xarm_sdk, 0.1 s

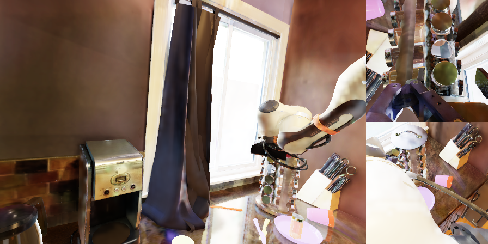R 526 -220 321, 27 -67 -69, 93 38 0, 69. Camera 50 619 538, 84 -54 -10, -54 -84 8
arm.set_servo_cartesian([525.9, -219.8, 320.5, 179.7, 46.0, 111.9])
arm.set_gripper_position(668)

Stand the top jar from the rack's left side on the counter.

arm.set_servo_cartesian([528.8, -225.6, 317.6, 179.7, 46.0, 112.0])
arm.set_gripper_position(660)
